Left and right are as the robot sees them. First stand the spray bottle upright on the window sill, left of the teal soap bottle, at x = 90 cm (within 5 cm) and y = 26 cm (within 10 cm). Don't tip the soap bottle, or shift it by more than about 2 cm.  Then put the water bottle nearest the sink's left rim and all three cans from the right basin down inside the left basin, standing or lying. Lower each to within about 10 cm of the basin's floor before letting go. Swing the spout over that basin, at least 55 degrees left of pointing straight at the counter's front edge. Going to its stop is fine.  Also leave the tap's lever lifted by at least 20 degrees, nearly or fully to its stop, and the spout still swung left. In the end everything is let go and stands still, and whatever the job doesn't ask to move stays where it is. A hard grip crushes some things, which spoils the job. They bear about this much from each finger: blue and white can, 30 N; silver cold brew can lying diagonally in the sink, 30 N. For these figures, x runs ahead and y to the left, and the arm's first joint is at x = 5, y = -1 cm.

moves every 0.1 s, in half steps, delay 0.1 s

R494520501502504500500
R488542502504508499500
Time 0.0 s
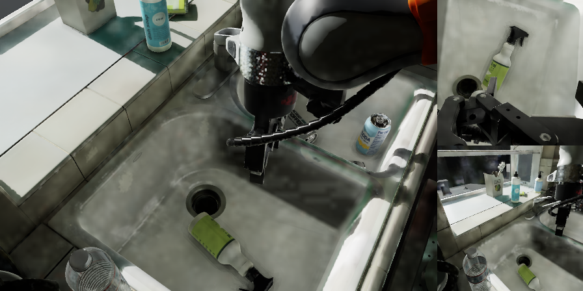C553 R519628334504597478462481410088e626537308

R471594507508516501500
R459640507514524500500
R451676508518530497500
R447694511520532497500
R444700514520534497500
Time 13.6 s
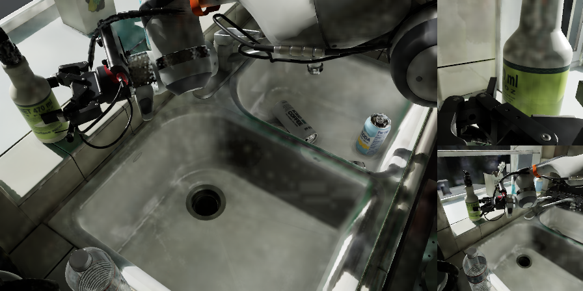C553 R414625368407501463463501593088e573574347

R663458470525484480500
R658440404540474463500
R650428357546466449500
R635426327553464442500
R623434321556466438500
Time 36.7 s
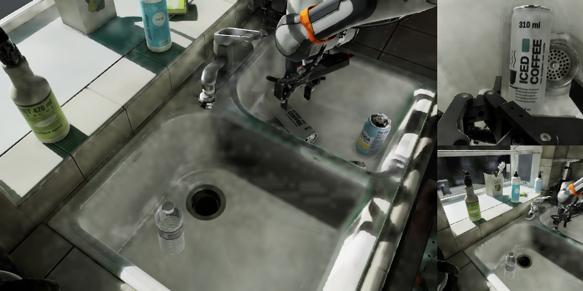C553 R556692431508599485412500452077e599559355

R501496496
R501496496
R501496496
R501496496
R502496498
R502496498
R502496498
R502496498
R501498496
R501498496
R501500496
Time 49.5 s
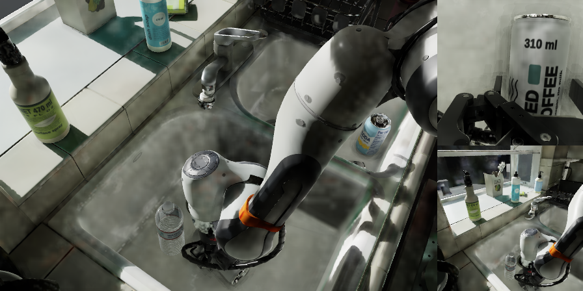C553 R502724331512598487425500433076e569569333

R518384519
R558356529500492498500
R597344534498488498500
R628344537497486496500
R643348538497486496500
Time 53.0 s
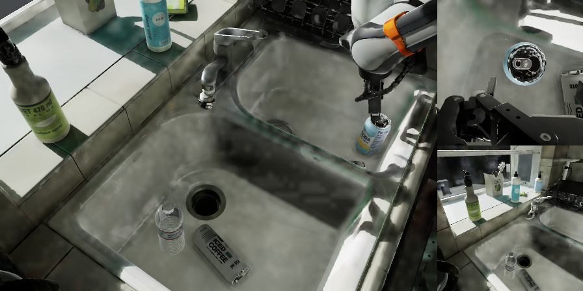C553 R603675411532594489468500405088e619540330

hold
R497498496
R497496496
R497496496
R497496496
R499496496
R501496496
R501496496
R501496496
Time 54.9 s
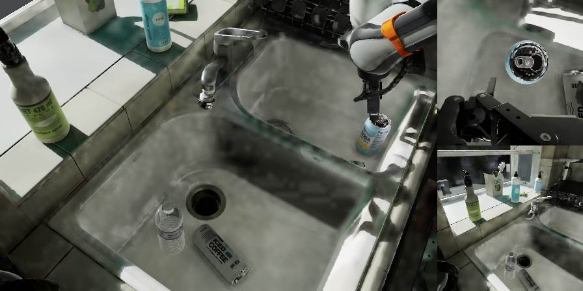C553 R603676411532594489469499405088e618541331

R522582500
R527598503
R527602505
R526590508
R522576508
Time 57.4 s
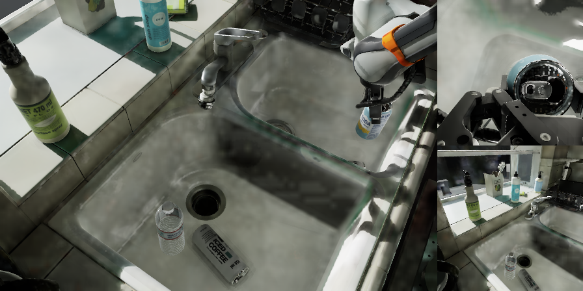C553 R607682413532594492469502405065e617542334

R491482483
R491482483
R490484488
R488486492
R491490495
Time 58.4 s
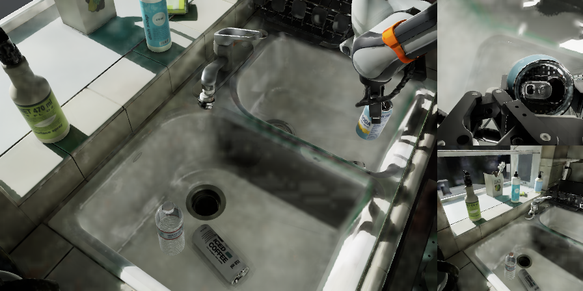C553 R605679410533594489468500405065e618541332

R502504502
R502504502
R502504502
R502504502
R502504502
R502504502
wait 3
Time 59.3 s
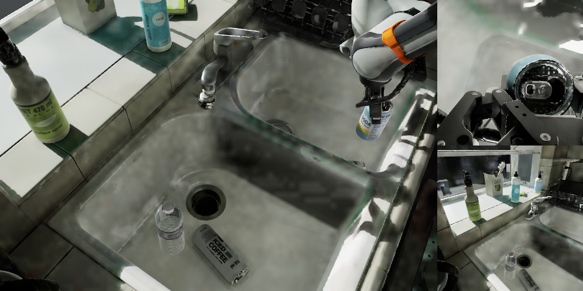C553 R606680410533594489469500405065e618541332

hold
R499500504
R499500504
R491484493
R483468483500504500500
R462426454500508500500
R443386429500512500500
R427352407502516500500
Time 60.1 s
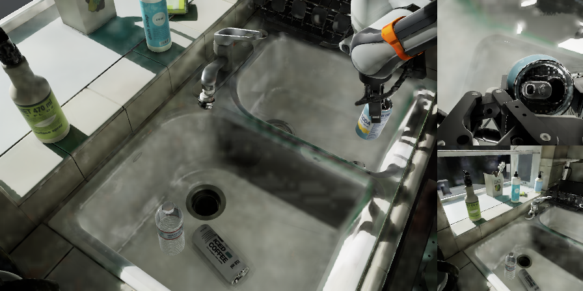C553 R603676409532594487467498406065e619541330

R423334395506518499500
R424332387506520499500
R427336383506522499500
R423358373506522499500
R418376366506524497500
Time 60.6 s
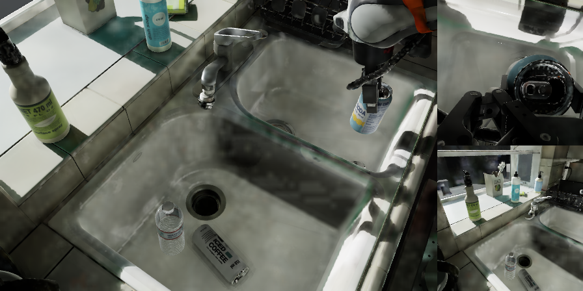C553 R588648391530594484459497409065e628537311

R410410355505524495500
R407436348505524495500
R406474344505524495500
R408502341505526493500
R418550352505526493500
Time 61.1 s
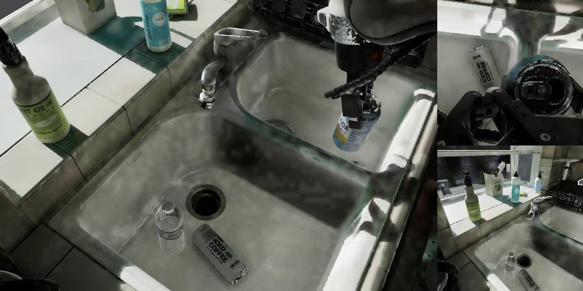C553 R567634364527594481449497414065e634537300

R428588362505528493500
R443632394505528495500
R456664418505526495500
R465684439505526495500
R471694448505526493500
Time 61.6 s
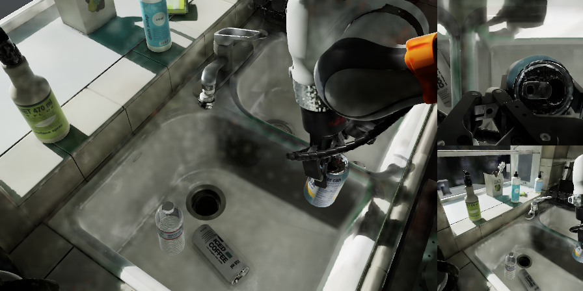C553 R552651342525594477439497421065e629537302

R471696450503524493500
R471694448503524493500
R469694449503522495500
R469692449503522495500
R479656459501518496500
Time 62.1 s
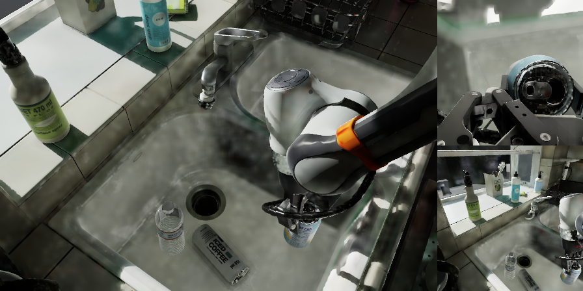C553 R546686334523594475430498429065e610540316

R489620469501514496500
R491580483501508496500
R490554491504506497500
R491534495506504499500
R495522497506504499500
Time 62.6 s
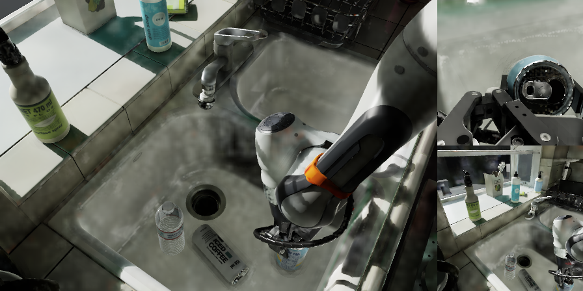C553 R544706330522593472426498432065e594547327

R500512498506502497500
R500506498506502497500
R500504500508502497523
R502504500508502497523
R504502497508502497521
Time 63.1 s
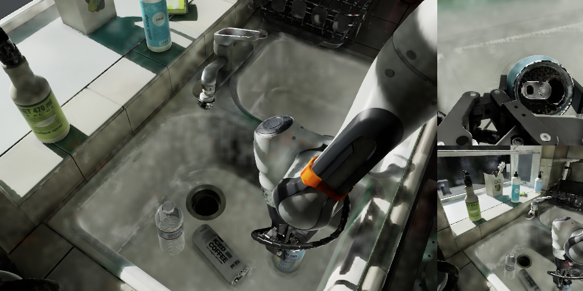C553 R543708329522593472426497433072e592548329

R504502499506502497511
R504502499
R504502501
R505502503
R504502501
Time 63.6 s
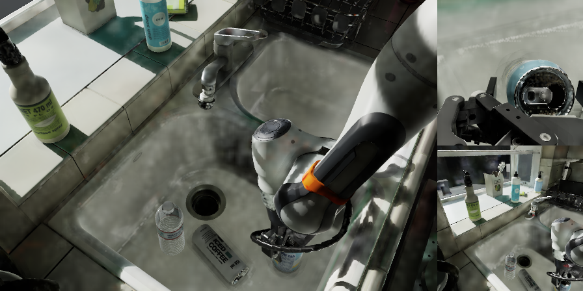C553 R543708329523594474425500434088e592548328

R504500501
R504500499
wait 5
R497480505
R491464510
R485418521500498502500
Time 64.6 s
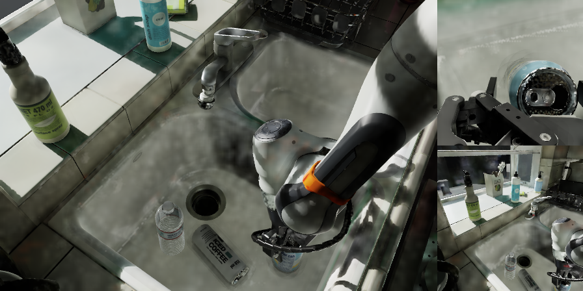C553 R544708330523594474425500434088e593548327

R481376532
R503332542495488505500
R527304548490480510500
R555292551484472515500
R574290550481470518500
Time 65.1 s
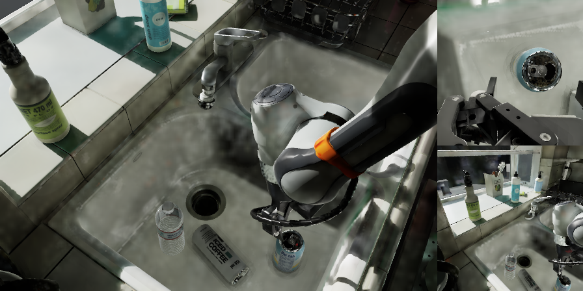C553 R543687337523594476429499429088e606541319

R588312566477466522489
R595336583476462524489
R597386613476460524492
R595428640477460522500
R587488653477458520500
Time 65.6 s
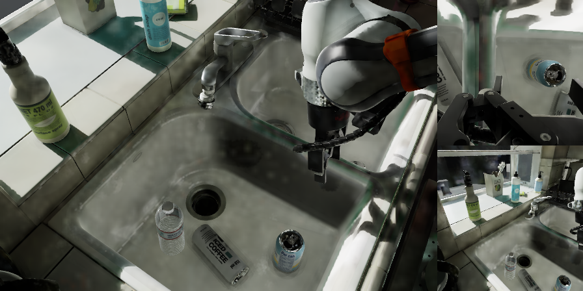C553 R559657355517594471446484417077e627537307

R580534657477458518500
R566586639476458516500
R553622623476458514500
R538646603480460514500
R529656586482462513500
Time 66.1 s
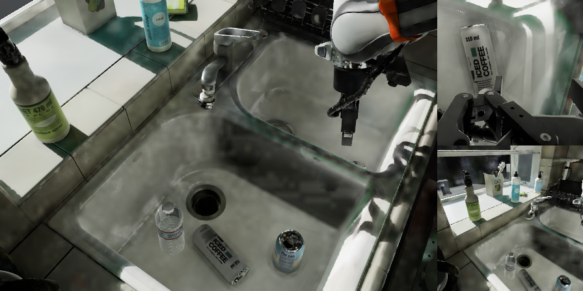C553 R575666379512593465468470410077e622538319

R518640570484468513500
R510618559484474513500
R500582545488482514500
R492554538490488514500
R486528527494494511500
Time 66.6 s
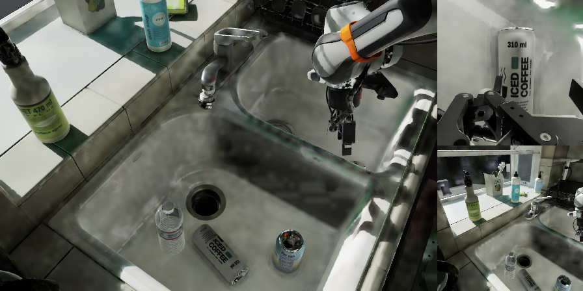C553 R581690389516590460485462409077e608545338

R483510519494498511500
R482502513496498511500
R484498511496500511500
R485498509495500509500
R485498509495500509500
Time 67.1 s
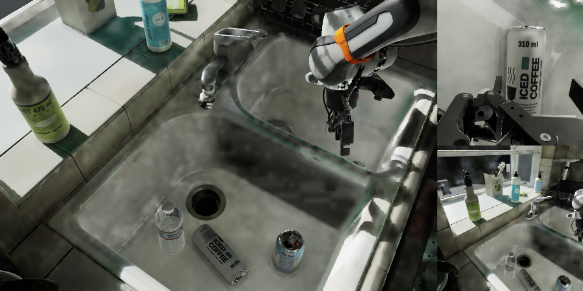C553 R581692391516590460488461409077e606547341

R489500506495500507500
R492500503497500505500
R496500499
R497500496
R497498494
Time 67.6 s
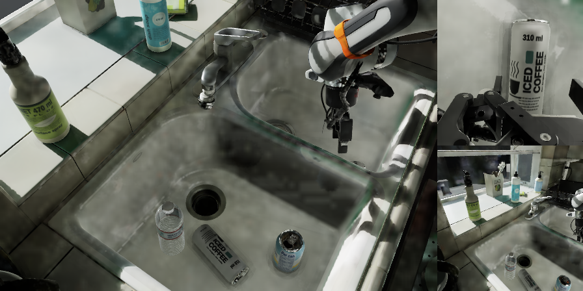C553 R580692393512590459489460409077e606548342

R499496494
R499496496
hold
hold
hold
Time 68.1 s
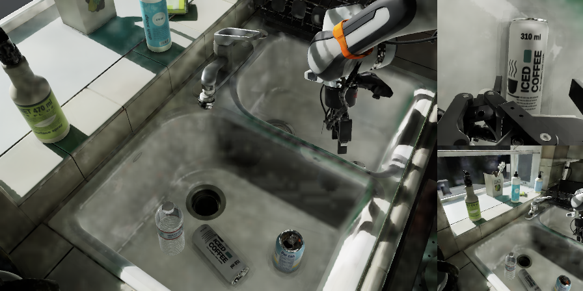C553 R579692392512590458489459409077e606548343

R501510496
R502520489
R506548479
R509574468500498500500
R512588465
R514592465
R513580471
R512566476
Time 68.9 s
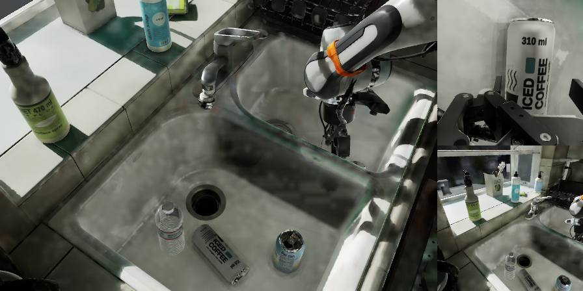C553 R581703386513589456489457410077e602551347

R507548485
R507534491507498503500
R505520495507498503500
R504512497507500503500
R504508499
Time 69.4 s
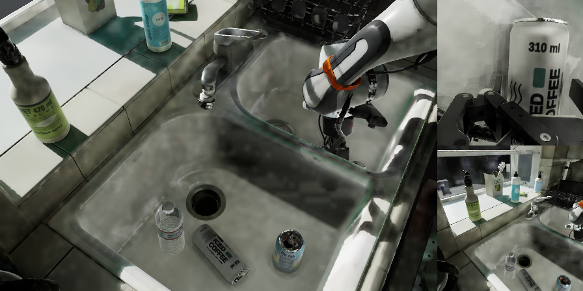C553 R581710384514589456489457410077e600554350

R504506499
R504506499504498501479
R504506499504498501479
R504506497504498501483
R504504497502500502493
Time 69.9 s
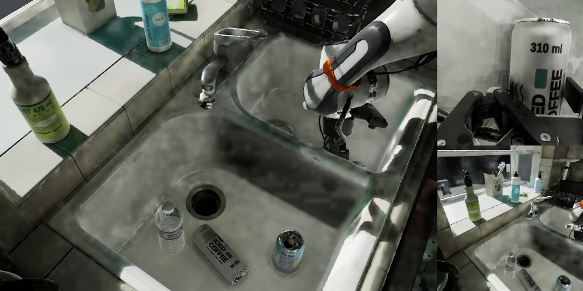C553 R582711384513589457489458410060e600554350

R504504497
R504502497
R501486504
R499470508
R495434521
R493400532
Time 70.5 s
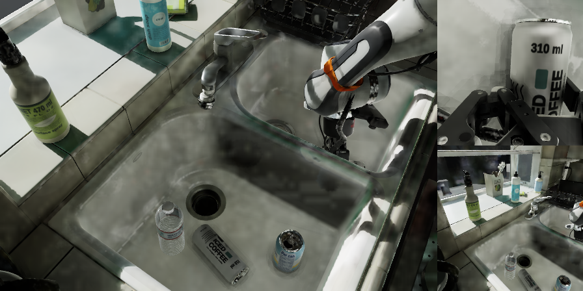C553 R581710384512590458490459409056e601553349

R495394531
R501402530
R507432519499498494500
R514460510499498492500
R515478506498498490500
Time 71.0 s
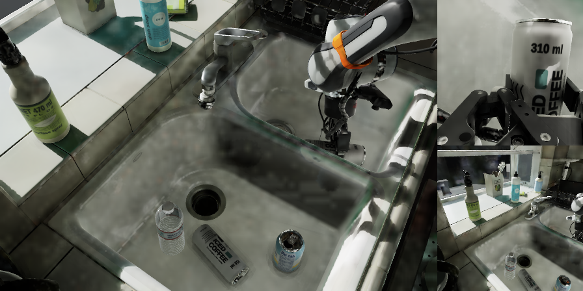C553 R578697389509591459491460409056e605548343

R517486503496498490500
R517488503496500490500
R517488503496500490500
R511488506499500492500
R505490507499500494500
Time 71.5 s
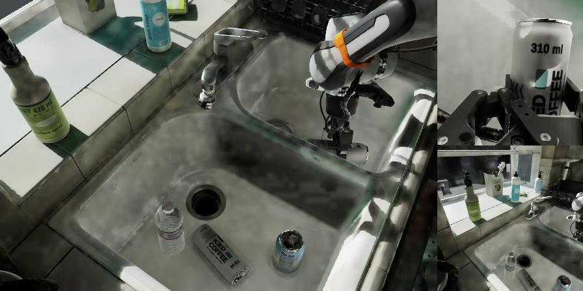C553 R580696389511590458491459409056e606548343

R501494504
hold
hold
hold
hold
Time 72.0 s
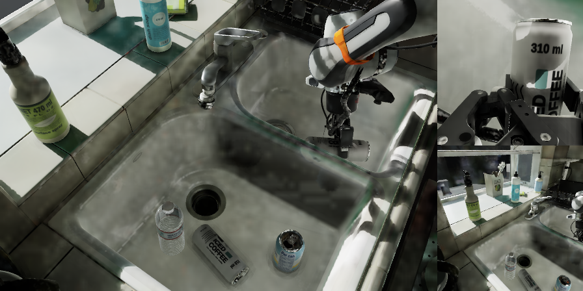C553 R580694389513590458490459409056e606548342

hold
R501482504502502500500
R501462508504504497500
R501410516506510497500
R500364522510516496500
R485326517514522498500
R470306505516526497500
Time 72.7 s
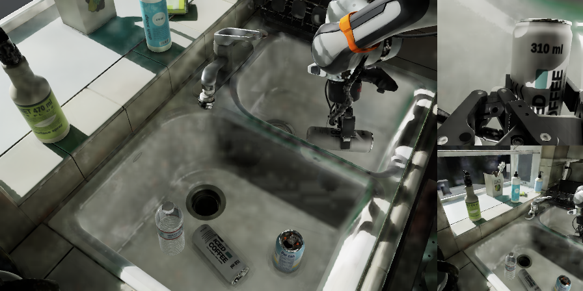C553 R580684392514590459484461409056e610545337

R440318472518528497500
R416338445519528495500
R388382416517528493500
R371418396517526493500
R360460384515524493500
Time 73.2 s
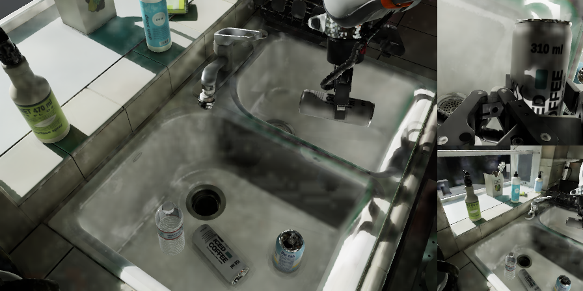C553 R567652387510594467466472410056e621538320

R357488374511524496500
R356518372510526498500
R353538379512528500500
R359568390512530500500
R363594398512530500500
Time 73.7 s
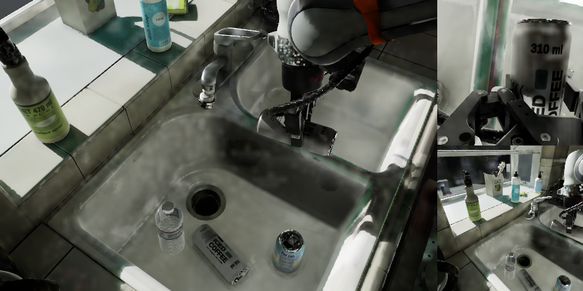C553 R540649364512596475453484414056e619538315

R381634419510530498500
R396662437510530498500
R425688464508530499500
R447700485508528497500
R466706502510524496500
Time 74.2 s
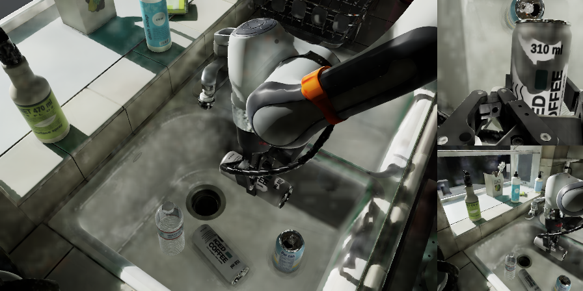C553 R521672350511598481438492422056e605542320

R473706509511522496500
R475704508510520496500
R473702509510520498500
R473662509508514499500
R475626510506510501500
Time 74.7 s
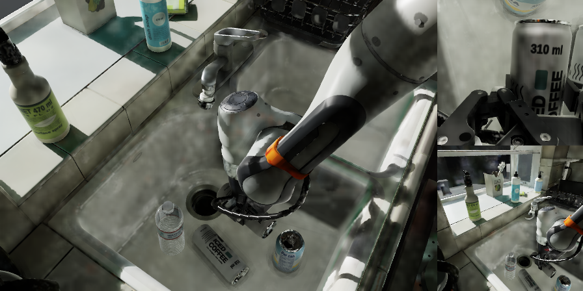C553 R519708350513598486428499431056e584554332

R477586510502506502500
R481560509
R483538509
R487528506
R489520506
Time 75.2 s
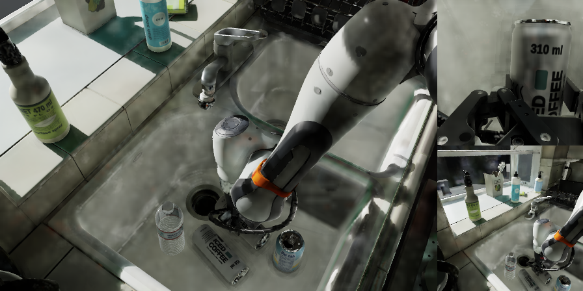C553 R517722351514598486426501433056e574564336

R490514504
R492512503503500504520
R492512503503500504520
R494512503503500504517
R494512503503502504508
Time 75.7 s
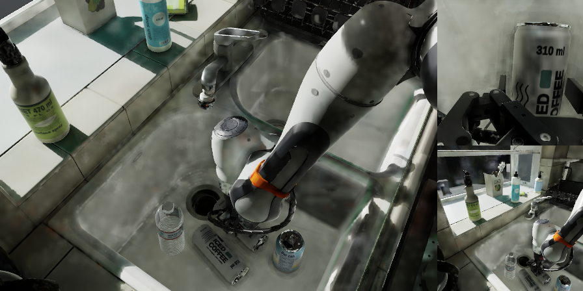C553 R517723351513598486426501433073e574565336

R496510503
R498508500
hold
hold
hold
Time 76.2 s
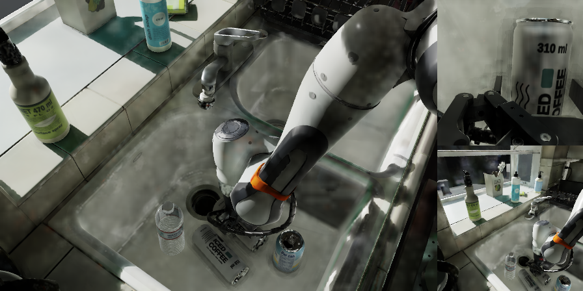C553 R516725351512598487425500434076e573566336

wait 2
R498480502
R497462505
R498414513502498502500
R505368519505498503500
R529324527510498509460
R554296533516498513460
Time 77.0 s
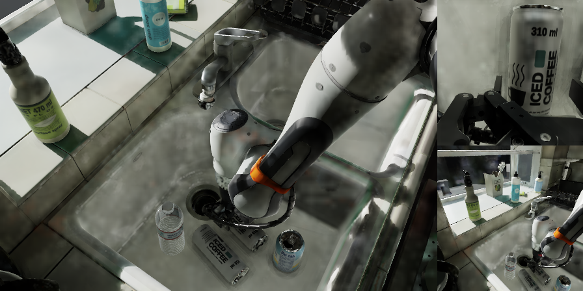C553 R512716354509599490425500434075e578561334

R581284533521498517460
R596282530523498518460
R602286527523498518460
R602292527524498520460
R599298536524498520466
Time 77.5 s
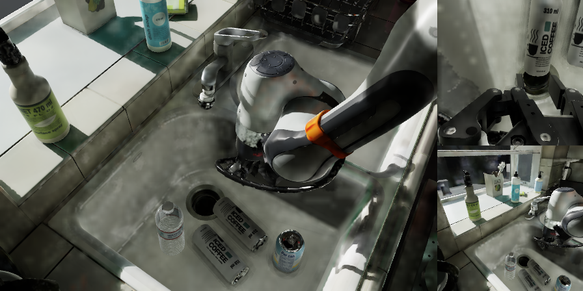C553 R518679364495600504426499433029e604542321

R598306548526498522476
R592322574528498522486
R583336595530496523495
R567378629530494521500
R551414654528494522500
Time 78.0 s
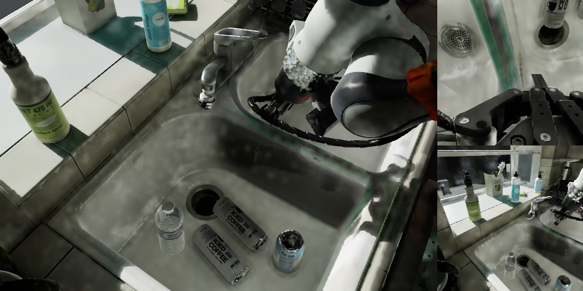C553 R529644379478595523425498434000e633537307

R522452667525492518500
R501476672523492514500
R476488646517492507500
R458492621511494502500
R441490595506494499500
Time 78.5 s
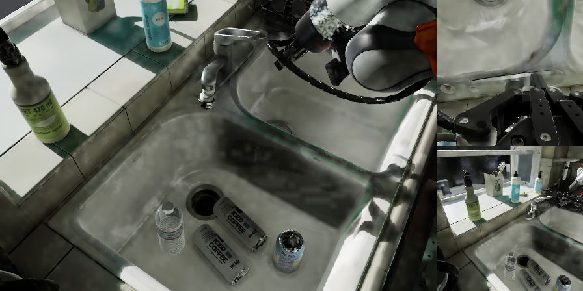C553 R533633407467587536425499434000e634537309

R433486581502494500500
R438476563500494500500
R450470551500494498500
R462464539497494496500
R469456532498494498500
